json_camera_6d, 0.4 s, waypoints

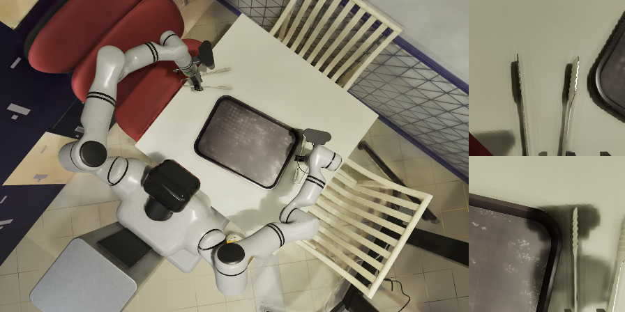R 289 19 1187, 1 3 100, 97 24 -2, 29. L -146 -307 1200, 14 13 98, 9 98 -15, 30. Camera 1261, 1 -7 -100
{"right": {"position": [0.289, 0.019, 1.187], "rotation": [0.236, -0.971, 0.026, 0.972, 0.236, -0.018], "gripper": 0.029}, "left": {"position": [-0.146, -0.307, 1.200], "rotation": [0.986, -0.112, -0.124, 0.093, 0.985, -0.147], "gripper": 0.030}}

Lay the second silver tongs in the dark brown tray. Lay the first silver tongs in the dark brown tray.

{"right": {"position": [0.289, 0.019, 1.187], "rotation": [0.236, -0.971, 0.027, 0.972, 0.235, -0.018], "gripper": 0.030}, "left": {"position": [-0.140, -0.314, 1.204], "rotation": [0.997, 0.012, -0.073, -0.016, 0.998, -0.060], "gripper": 0.030}}
